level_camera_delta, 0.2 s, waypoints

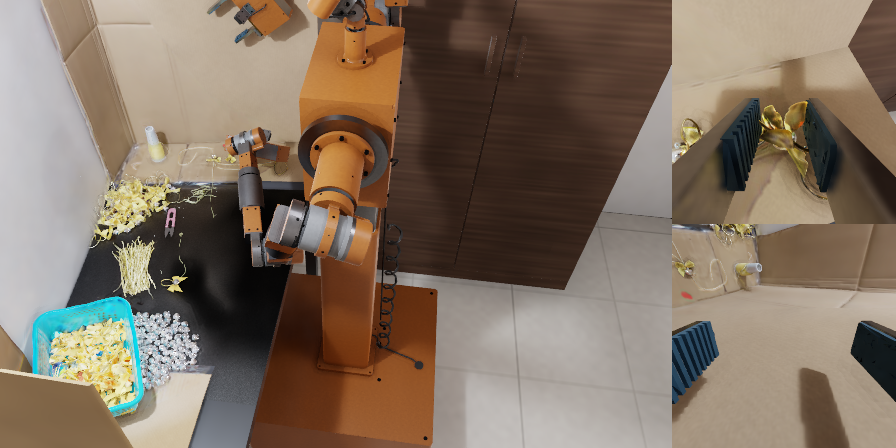R -282 770 1411, -77 63 13, -62 -78 7, 88. L -190 1137 1345, 23 65 72, 95 0 -30, 27. Camera 1196, 0 74 68, 100 0 0

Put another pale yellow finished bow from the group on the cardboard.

R500500500 L503509502501501500494
